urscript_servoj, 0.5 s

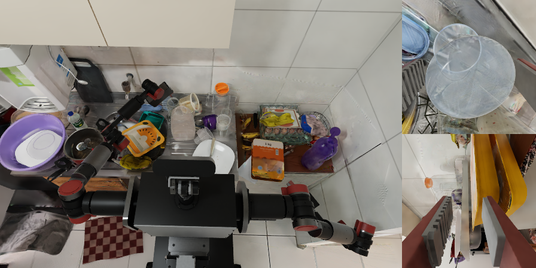R joints 83 -31 -143 -49 35 -81 114, 212 -526 87, 85 52 -1, -1 1 -100, 24. L joints -150 -96 140 -44 -33 70 -75, 674 178 204, 38 -16 -91, 53 -77 36, 70. Camera -166 -41 1321, 48 0 -88, 2 -100 1
servoj([1.4472, -0.5360, -2.4994, -0.8524, 0.6168, -1.4062, 1.9941]) # right
rq_move(167) # right
servoj([-2.6264, -1.6804, 2.4437, -0.7633, -0.5755, 1.2229, -1.3164]) # left
rq_move(0) # left

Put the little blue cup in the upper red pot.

rq_move(170) # right
servoj([-2.6272, -1.6862, 2.4409, -0.7455, -0.5769, 1.2128, -1.3021]) # left
rq_move(21) # left
